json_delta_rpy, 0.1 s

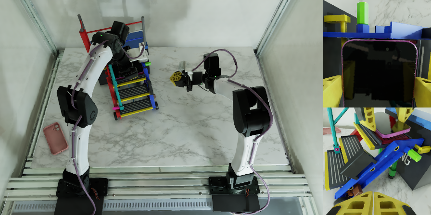R 426 -64 165, 16 96 -24, 98 -12 14, 0. L 477 114 189, 30 -28 -91, -93 -28 -22, 71. Camera -170 -5 946, 50 -1 -87, -1 -100 1

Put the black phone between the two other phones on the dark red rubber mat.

{"left": {"position": {"x": -4.4, "y": 0.7, "z": -2.4}, "rotation": {"roll": 0.0, "pitch": 1.7, "yaw": -0.3}, "grip": 0.33}}
